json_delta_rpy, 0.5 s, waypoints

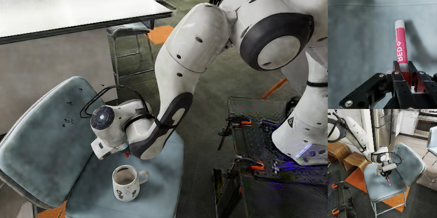R 620 36 53, -4 -35 -94, -100 8 1, 18. Camera 439 504 759, 6 -73 -68, -99 -12 3

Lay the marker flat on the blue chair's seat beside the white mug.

{"arm": {"position": {"x": 5.6, "y": 5.2, "z": -31.1}, "rotation": {"roll": -1.5, "pitch": -0.4, "yaw": -1.1}, "grip": 0.01}}
